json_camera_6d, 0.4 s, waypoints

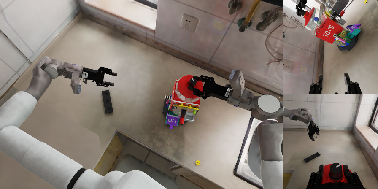R 208 -45 765, -85 -34 41, 49 -81 33, 44. L -136 -72 895, 95 19 25, -30 82 49, 47. Camera 1024, 0 -41 -91
{"right": {"position": [0.208, -0.045, 0.765], "rotation": [-0.219, -0.480, -0.850, 0.488, -0.808, 0.331], "gripper": 0.044}, "left": {"position": [-0.136, -0.072, 0.895], "rotation": [0.106, 0.542, -0.834, -0.295, 0.818, 0.494], "gripper": 0.047}}

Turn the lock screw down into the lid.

{"right": {"position": [0.210, -0.052, 0.769], "rotation": [-0.239, -0.450, -0.861, 0.329, -0.871, 0.364], "gripper": 0.013}, "left": {"position": [-0.136, -0.071, 0.895], "rotation": [0.107, 0.541, -0.834, -0.294, 0.819, 0.493], "gripper": 0.047}}
